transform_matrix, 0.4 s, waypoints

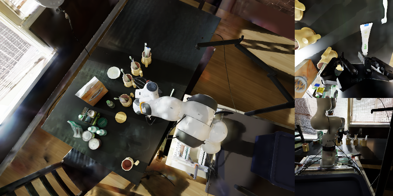R 431 -110 119, 13 10 -99, -89 44 -7, 62. Camera 321 139 1337, 8 -23 -97, -95 -32 0
matrix: -0.431 -0.892 0.132 0.431 -0.890 0.445 0.100 -0.110 -0.148 -0.075 -0.986 0.119; gripper: 0.062

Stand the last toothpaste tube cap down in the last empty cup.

matrix: -0.265 -0.964 0.002 0.336 -0.964 0.265 -0.004 -0.116 0.003 -0.003 -1.000 0.091; gripper: 0.061
